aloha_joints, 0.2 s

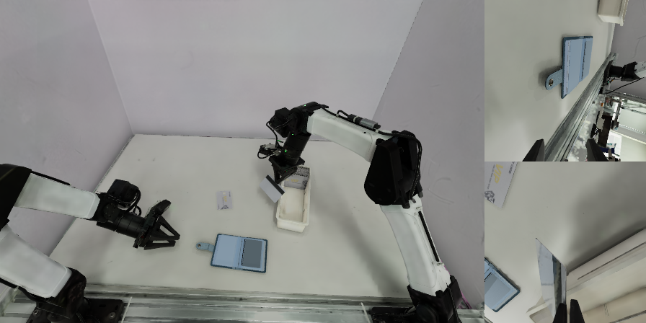R joints 35 133 127 -78 -12 -2, 370 -95 122, -3 23 -97, 62 -76 -20, 1. L joints -12 85 25 -13 61 -20, 179 211 65, -6 -88 -47, -2 -47 88, 34. Camera -183 19 664, 76 0 -65, 2 -100 2
[-0.210, 1.476, 0.430, -0.220, 1.060, -0.358, 0.36, 0.620, 2.329, 2.219, -1.357, -0.204, -0.040, 0.01]

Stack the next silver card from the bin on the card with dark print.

[-0.210, 1.476, 0.430, -0.220, 1.060, -0.358, 0.36, 0.629, 2.309, 2.068, -1.141, -0.382, 0.173, 0.00]
